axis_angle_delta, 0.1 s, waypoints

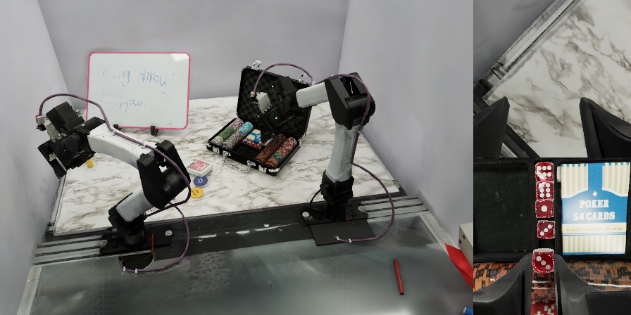R 344 -153 77, 46 51 -73, 73 -69 -2, 17. L 167 478 169, 52 54 -66, 72 -70 -1, 61. Camera -797 143 928, 77 -13 -63, -17 -99 0

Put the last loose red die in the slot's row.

right position: 0.6 0.3 -0.9; rotation: 0.05 -0.51 0.86 2.4; gripper: 1.0
left position: 0.0 -0.1 0.0; rotation: 0.73 0.06 -0.68 0.1; gripper: 6.1
